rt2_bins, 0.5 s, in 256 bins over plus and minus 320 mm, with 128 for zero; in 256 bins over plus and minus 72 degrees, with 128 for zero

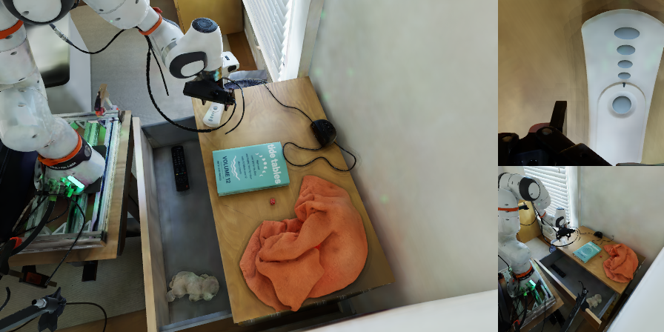R 442 208 44, -2 -1 -100, -93 37 1, 78. Camera 518 -530 967, 3 46 -89, 100 -7 -1

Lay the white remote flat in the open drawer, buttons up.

0 128 128 124 128 127 128 81
